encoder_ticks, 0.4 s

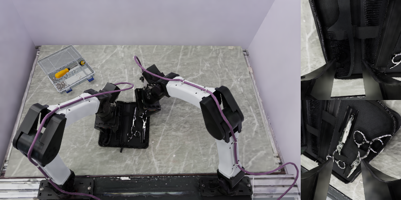R joints 37 118 85 -36 -20 27, 302 17 55, 6 48 -88, 26 -86 -45, 47. L joints -29 95 55 -41 -2 -25, 240 159 32, 16 -6 -99, -7 -100 5, 43. Camera -167 25 960, 51 -4 -86, -2 -100 4
2474,3395,3020,1633,1819,2354,47,1718,3135,2678,1585,2027,1762,43

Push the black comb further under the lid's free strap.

2495,3471,3179,1493,1940,2487,62,1718,3117,2675,1591,2006,1750,43
